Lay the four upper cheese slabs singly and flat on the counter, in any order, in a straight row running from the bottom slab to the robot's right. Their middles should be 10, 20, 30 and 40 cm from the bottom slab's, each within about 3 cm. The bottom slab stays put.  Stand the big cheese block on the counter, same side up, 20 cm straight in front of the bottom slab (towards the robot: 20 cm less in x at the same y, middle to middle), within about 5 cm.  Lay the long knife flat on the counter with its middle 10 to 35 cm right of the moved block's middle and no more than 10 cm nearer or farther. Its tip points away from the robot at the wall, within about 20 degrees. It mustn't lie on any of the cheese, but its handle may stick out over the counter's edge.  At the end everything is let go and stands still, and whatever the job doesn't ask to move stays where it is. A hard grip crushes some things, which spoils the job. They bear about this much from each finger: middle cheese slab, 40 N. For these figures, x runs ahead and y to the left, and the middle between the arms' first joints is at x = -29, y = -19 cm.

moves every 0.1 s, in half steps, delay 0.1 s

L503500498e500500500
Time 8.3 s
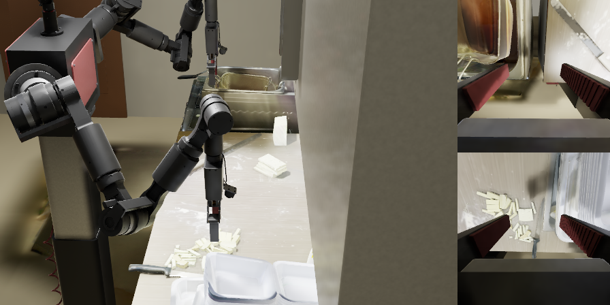C528 R490742587501600502497502400087e443711563 L481728813502600502495502400088e451701847

R503498505 L513502486498496497500e500500500
R503498505 L524504477496496493500e503496501
L537506468495494491500e503494501
L550506458496492489500e505490502
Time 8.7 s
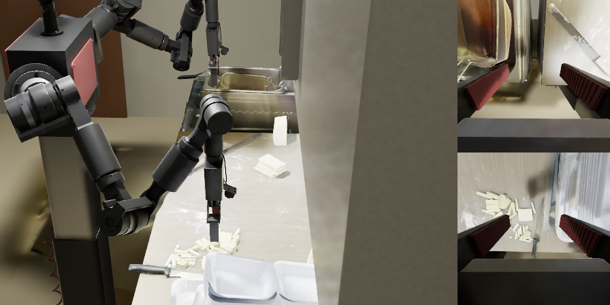C528 R490742587501600502497502400087e443711563 L486729809505600501497501400087e452699848

R502500503 L561508450496492484500e508486502
L573508445494492481500e508486502
L583506439493492476500e508484502
L593506436492494474500e511480503
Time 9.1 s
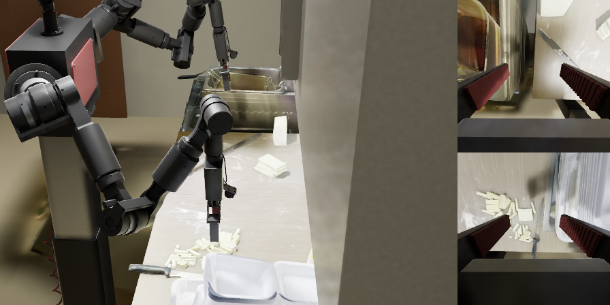C528 R490742587501600502497502400087e443711563 L500730798519598498502498400087e454696848

L600506432493496472500e511478503
L604504432493496472500e513476502
L608500430494500469500e513476502
L611496428493502467500e512476500
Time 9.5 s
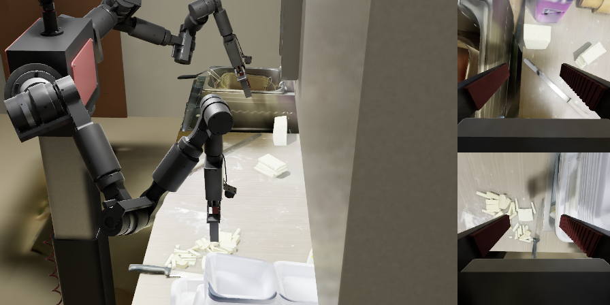C528 R490742587501600502497502400087e443711563 L521731785539592494502493400087e456691849

L608494423494506464500e510476501
L603494422494510464500e510474501
L595494419494514464500e508474502
L586494417495518466500e510474501
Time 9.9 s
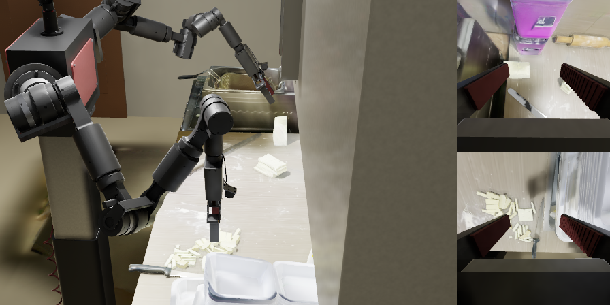C528 R490742587501600502497502400087e443711563 L543730769560579487493489401087e458686849

L571496414496522468500e509476500
L557502413498526471500e509478500
L542508412499530473500e509478500
L527516414498530476500e507478501
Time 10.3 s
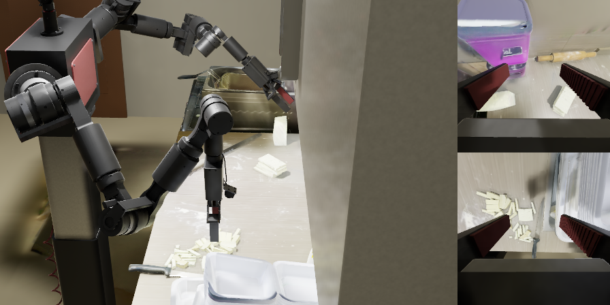C528 R490742587501600502497502400087e443711563 L555730751572564473472491404087e460681849

L508524417501532481500e507480501
L492534420501536486500e504482500
L478540428500536488500e504484503
L467550438502534492500e504486503
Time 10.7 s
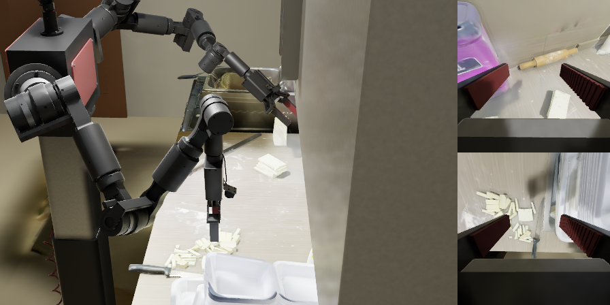C528 R490742587501600502497502400087e443711563 L555737735570556456449496414087e461677850

L458554446504532495500e504488500
L452554456503530498500e504488500
L450554464504528500500e503490501
L451552475504526500500e501492502
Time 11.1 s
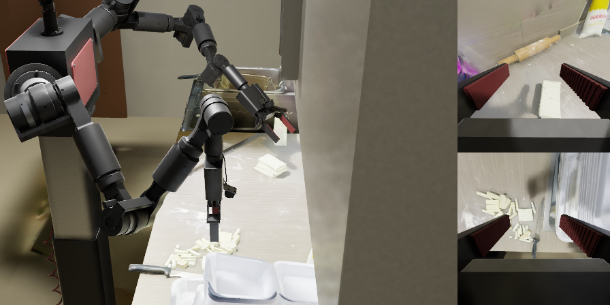C528 R490742587501600502497502400087e443711563 L546748726561557444432500427087e461674850

L454544480504522503500e501494502
L461538488502518503500e501494502
L471526489499512503500e500496500
L482516492501508502500e502500499
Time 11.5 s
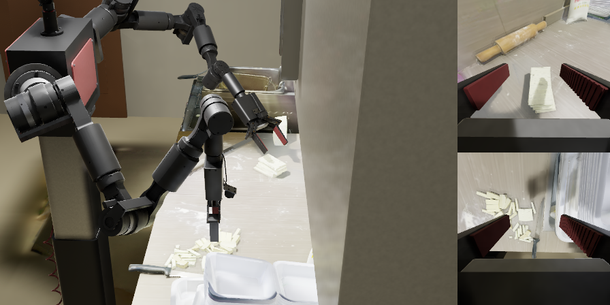C528 R490742587501600502497502400087e443711563 L538756724552558438423501436087e462673850

L491504492e501502497
L496498493
L496496493
L496498493
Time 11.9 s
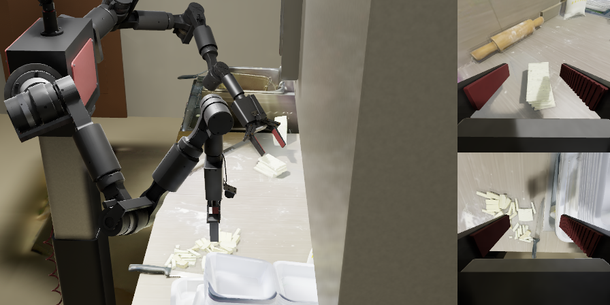C528 R490742587501600502497502400087e443711563 L538757724551559438422501437087e462672850

L496498493
L497498495
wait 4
L496504497500500500481
L494508497500500500482
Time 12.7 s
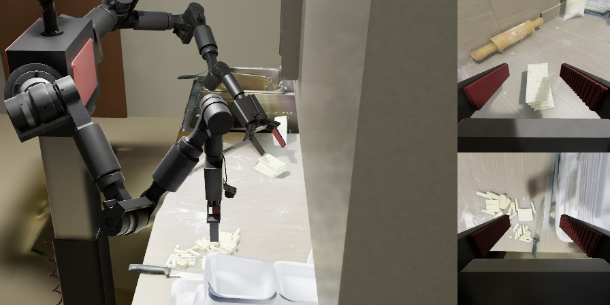C528 R490742587501600502497502400087e443711563 L537757724551559437422501437084e462673850

L494510497500500500486
L494508497
L496508497
L497508499
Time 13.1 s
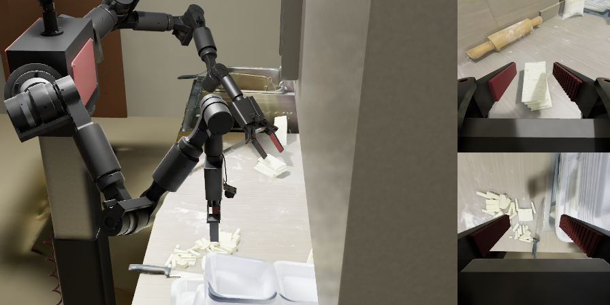C528 R490742587501600502497502400087e443711563 L536759723551559437422501437067e461674850

L497508499
L497508499
L499508498
L500506500
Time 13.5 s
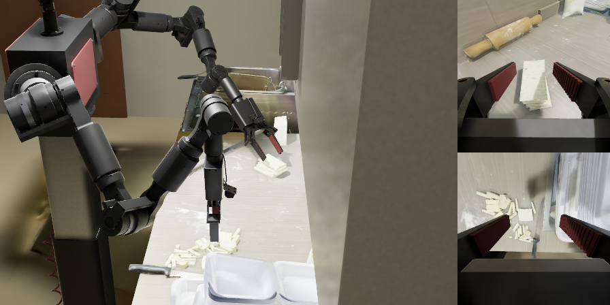C528 R490742587501600502497502400087e443711563 L536760723551559437422501437067e461676850

L500504500
L498506501
L498506501
L500506500
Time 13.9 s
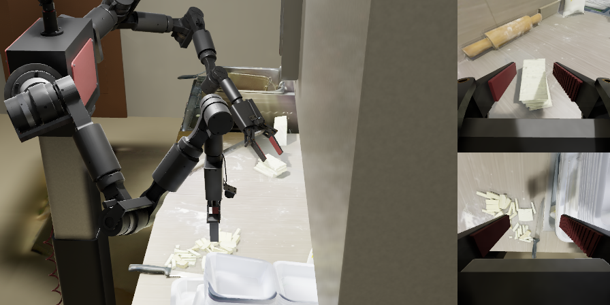C528 R490742587501600502497502400087e443711563 L536761723551559437422501437067e461677850

L500506500
L500504500
L500504500
L500506500
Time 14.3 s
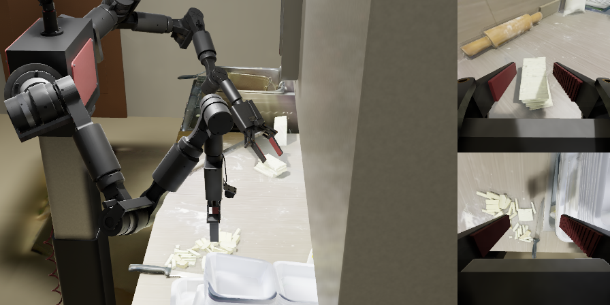C528 R490742587501600502497502400087e443711563 L536762723551559438422501437067e461677849

L500504500
L500504500
L500504500
L500506500
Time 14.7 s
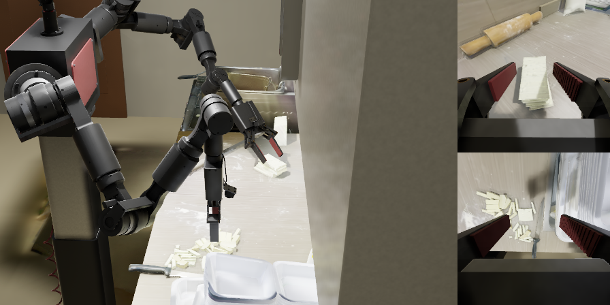C528 R490742587501600502497502400087e443711563 L536763723551559437422501437067e460678849

L498504501
hold
hold
hold
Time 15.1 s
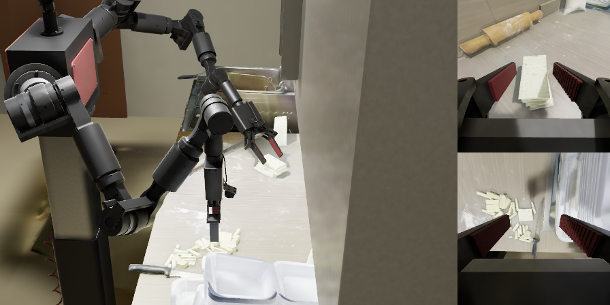C528 R490742587501600502497502400087e443711563 L536763723551559437422501437067e460679849

hold
L500504500
L500506500
L499506498
L500504500
L500502500500500500495
L500502500500500500495
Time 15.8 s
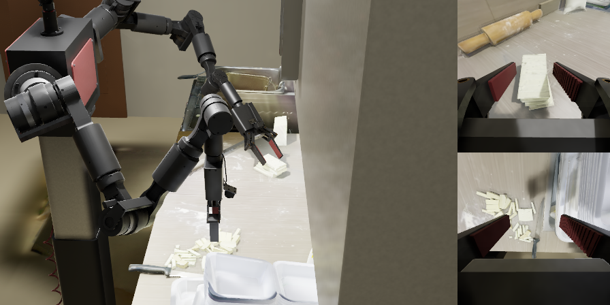C528 R490742587501600502497502400087e443711563 L536764723551559438422501437067e460679849

L500500500500500500495
L500500500500500500493
L500500500500500500493
L500500500500500500493
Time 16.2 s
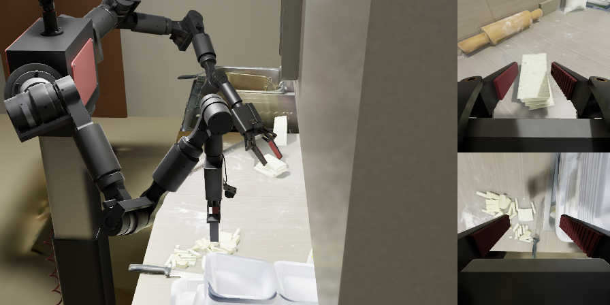C528 R490742587501600502497502400087e443711563 L536764723551559438422501437056e460680849

L500500500500500500493
L500500500500500500493
L500500500500500500493
L500500500500500500493
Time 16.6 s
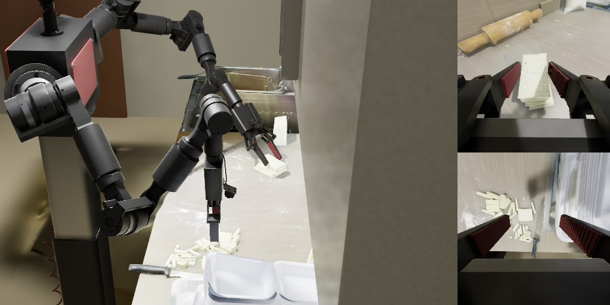C528 R490742587501600502497502400087e443711563 L536764723551559438422501437051e460680849

L500500500500500500495
L500500500500500500495
L500496500500500500506
L500492500
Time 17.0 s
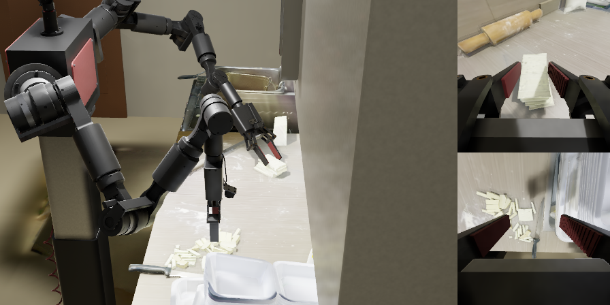C528 R490742587501600502497502400087e443711563 L536764723551559438422501437051e460679849

L500484500
L502476499
L502472499
L500470500
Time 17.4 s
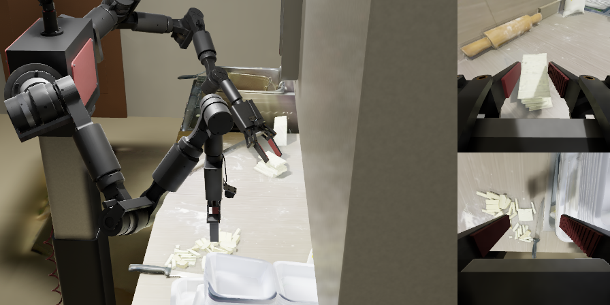C528 R490742587501600502497502400087e443711563 L536760722551559437422500437051e461676850

L501472502
L503472501
L503472501
L500472500
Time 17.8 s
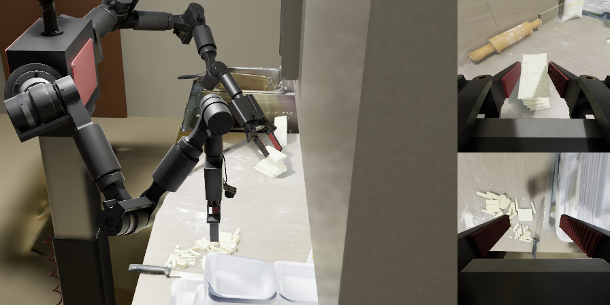C528 R490742587501600502497502400087e443711563 L536754722551559437422500437051e462671850

L500472500
L502472499
L503472501
L501472502
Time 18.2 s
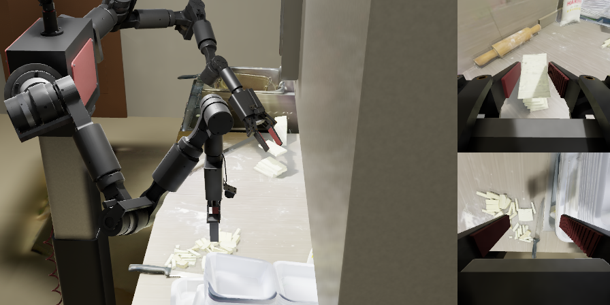C528 R490742587501600502497502400087e443711563 L536749722551559437422500437051e463667851

L501472502
L502472499
L502482499
L500494500
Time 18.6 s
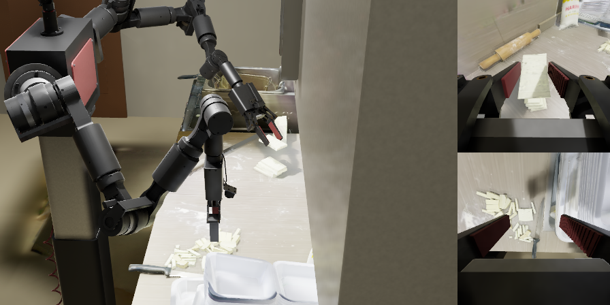C528 R490742587501600502497502400087e443711563 L536744722551559437422501437051e463664851

hold
hold
L504504495e503504496
L510514481501498502500e512512480
L516528459500496504500e526520456
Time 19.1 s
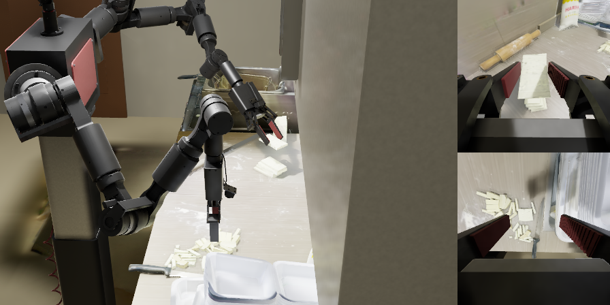C528 R490742587501600502497502400087e443711563 L537746722551559438423501437051e465665848

L521542435499496507500e535528432
L524552413499496507500e542534407
L522556393500494509500e543536384
L517556376501494506500e539534366
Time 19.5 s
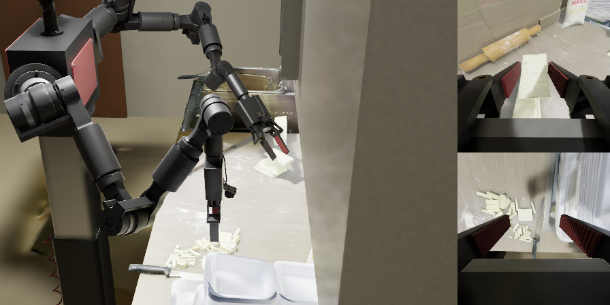C528 R490742587501600502497502400087e443711563 L542756706551562440426496433051e471670831

L509550357503494505500e529532348
L498544345504496503500e517528334
L487530338503496501500e502520329
L476516335503496498500e485512327
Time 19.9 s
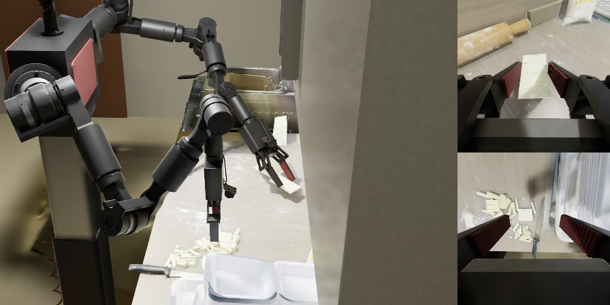C528 R490742587501600502497502400087e443711563 L544765677552564444429496429051e475675801

L468500337503496496500e469506331
L456486341501498493500e456502341
L451472351500498491500e446498356
L445464366500498491500e440496373
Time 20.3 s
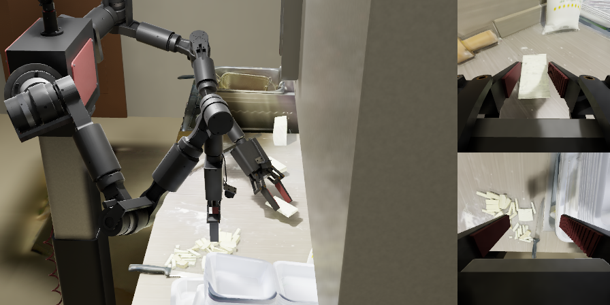C528 R490742587501600502497502400087e443711563 L538763647557563447432499427051e468676771

L446460384498498492500e440494394
L449464405496500493500e445494419
L459470431497500495500e459496443
L475480459e474498466
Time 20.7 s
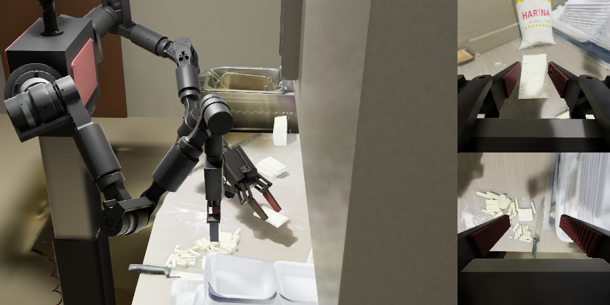C528 R490742587501600502497502400087e443711563 L528756627560559446433501426051e459676753

L488492484e488500486
L497498495
hold
hold
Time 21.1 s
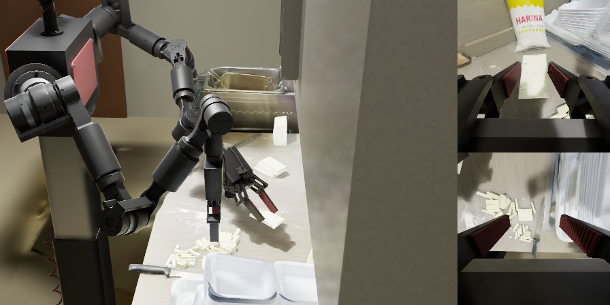C528 R490742587501600502497502400087e443711563 L527755626561559446433501426051e456676750

hold
hold
L500512500
L500524500
L498530501
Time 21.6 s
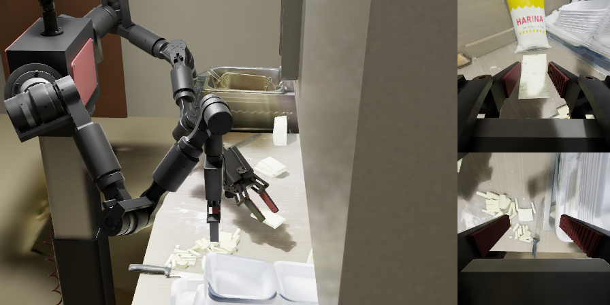C528 R490742587501600502497502400087e443711563 L527756626561559446433501426051e455677749

L498530501
L498530501
L497530499
L497528499
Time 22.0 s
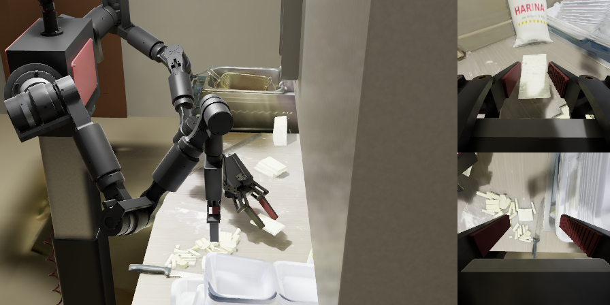C528 R490742587501600502497502400087e443711563 L527762626561559446433501426051e452681748

L497526499
L500518500
L500518500e493500492
L500518500e491500492
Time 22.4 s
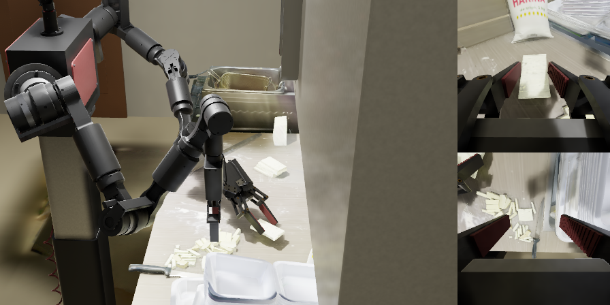C528 R490742587501600502497502400087e443711563 L527767626560559446433500425051e449684747

L500518500
L499516498
L497516499
L498510501
